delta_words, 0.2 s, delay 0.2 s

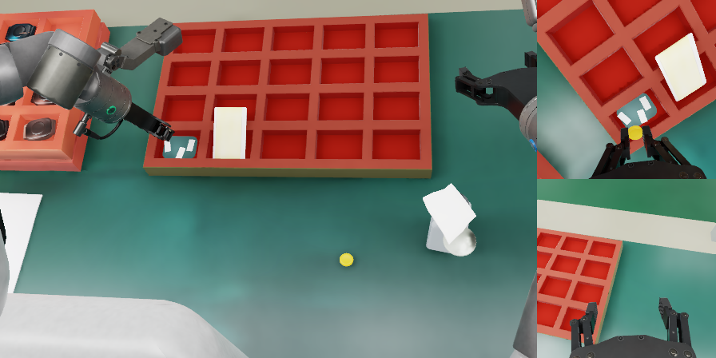R 174 650 437, -13 57 81, 99 -1 16, 72. L -299 797 477, 15 97 21, 82 0 -57, 17. Camera 874, -15 89 43, 99 16 0

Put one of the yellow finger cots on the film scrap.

L right 1 down 23 away 1 tipaway 0 close 3
